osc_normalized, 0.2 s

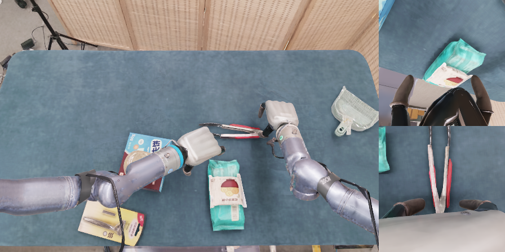R 528 -235 82, 3 37 -93, 100 -10 0, 50, tips -8 87 126, -21 130 144, -23 82 89, -39 73 79, -55 74 71. L 396 -45 123, -36 -24 -90, 56 -83 0, 89, tips 29 69 137, 43 147 142, 34 79 81, 48 76 68, 58 78 49. Camera 213 0 831, 38 -1 -92, 0 -100 1

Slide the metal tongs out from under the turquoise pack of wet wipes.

done
